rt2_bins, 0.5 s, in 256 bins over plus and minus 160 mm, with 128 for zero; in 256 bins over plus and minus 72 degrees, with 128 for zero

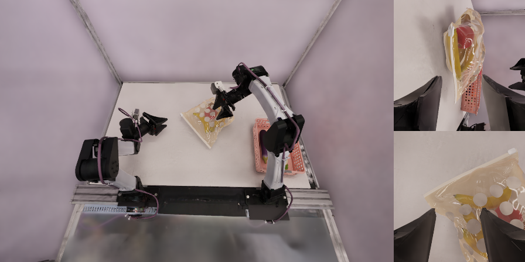R 340 -61 217, -21 80 -56, 97 25 -1, 55. L 353 210 111, 80 -55 -23, 10 -25 96, 50. Camera -122 16 838, 50 2 -87, 2 -100 -1

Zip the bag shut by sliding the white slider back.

0 128 128 127 128 128 128 92 128 128 128 128 128 128 109
